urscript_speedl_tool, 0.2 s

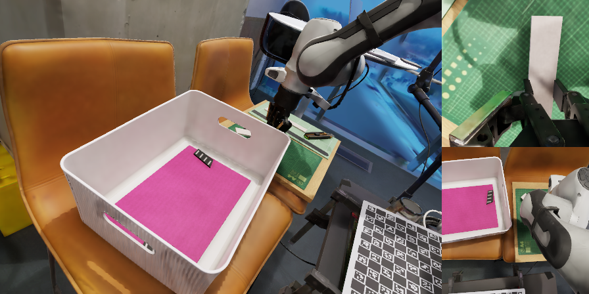R 270 380 618, -1 100 -4, 11 -4 -99, 30. Camera 440, 17 60 79, 96 -27 0

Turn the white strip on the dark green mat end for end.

speedl(in_tool([0.002, -0.004, 0.007, 0.01, -0.01, -2.08]), a=5)
rq_move(255)
